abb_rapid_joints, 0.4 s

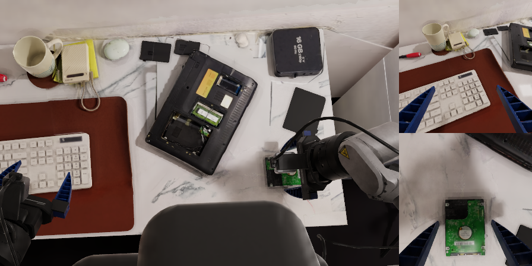R joints -6 -50 26 -100 115 -65 18, 242 -222 29, -1 41 -91, 100 1 0, 88. L joints 44 13 20 -128 -108 -44 -31, 247 312 160, 78 -23 -58, -28 -96 0, 102. Camera 117 -7 1188, 19 -1 -98, -5 -100 0
T_ROB_R: MoveAbsJ [-6.0,-50.2,26.1,-100.4,114.9,-65.2,18.3], vmax, fine, tool0;
T_ROB_R: g_MoveTo 88.4;
T_ROB_L: MoveAbsJ [43.9,12.7,19.9,-128.4,-107.7,-44.1,-31.3], vmax, fine, tool0;
T_ROB_L: g_MoveTo 102.2;

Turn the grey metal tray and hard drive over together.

T_ROB_R: MoveAbsJ [-6.6,-48.4,27.1,-96.8,115.5,-63.8,16.4], vmax, fine, tool0;
T_ROB_R: g_MoveTo 88.1;
